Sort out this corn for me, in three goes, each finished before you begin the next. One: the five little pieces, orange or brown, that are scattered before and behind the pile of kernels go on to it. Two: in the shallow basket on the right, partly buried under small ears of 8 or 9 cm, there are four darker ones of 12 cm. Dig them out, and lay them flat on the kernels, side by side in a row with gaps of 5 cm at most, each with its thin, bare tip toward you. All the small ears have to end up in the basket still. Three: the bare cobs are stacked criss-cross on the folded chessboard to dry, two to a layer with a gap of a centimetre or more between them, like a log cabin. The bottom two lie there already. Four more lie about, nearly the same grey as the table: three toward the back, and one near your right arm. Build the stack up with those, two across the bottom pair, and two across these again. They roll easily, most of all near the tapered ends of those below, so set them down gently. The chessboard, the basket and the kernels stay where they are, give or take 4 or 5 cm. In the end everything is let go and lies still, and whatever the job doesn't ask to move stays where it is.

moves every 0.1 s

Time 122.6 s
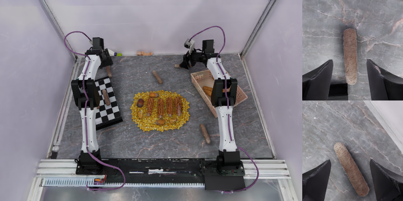C560 R542725452424545547553500585064 L421724447487580558594492533051

R502499500505493505500
R503496501505494505500
R503495500505494504500
R503494499504495503500
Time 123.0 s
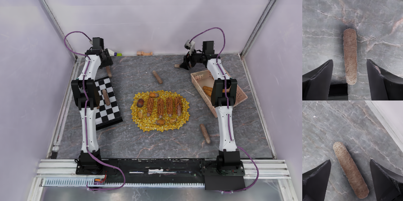C560 R542727452423544546551500586064 L421724447487580558594492533051

R503493499504495503500
R502492499504495503500
R503492499503496503500
R503493499503496503500
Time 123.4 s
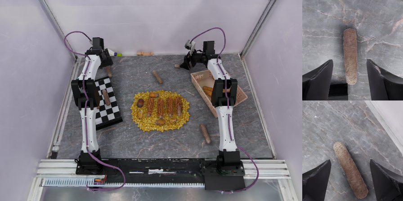C560 R543726452421542545549499587064 L421724447487580558594492533051

R502494499502497502500
R499496500
R497497500
R497498500
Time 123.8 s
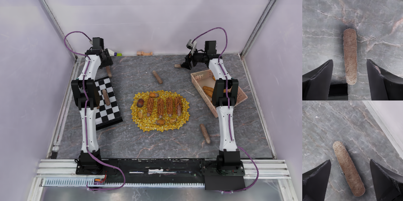C560 R544725452419540544547498588064 L421724447487580558594492533051

R498499499
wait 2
R501505497 L501505498
R501510495 L501510495499500500500
R501515493498500500500 L502514493498499500500
R501514492 L502511494
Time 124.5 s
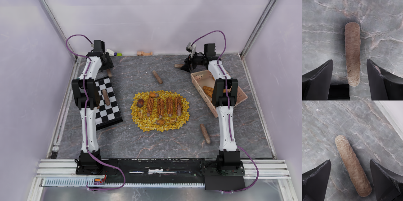C560 R544730450419541543547502588064 L421730444487582555594493533051

R501505497501500499500 L502504499501499500500
R501504499 L502503501
R501501500 L502500503502499500500
R501504499502500499500 L502503503
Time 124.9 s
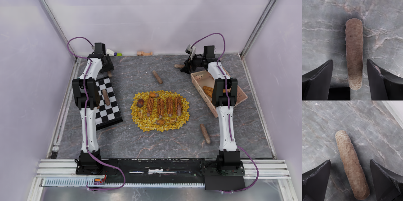C560 R544734449419542542547502588064 L421734443487583554594494533051

R501507498 L501505502501499500500
R501508498500499499500 L501508502500498500500
R501512497 L501512500
R501515496 L502516499498498500500
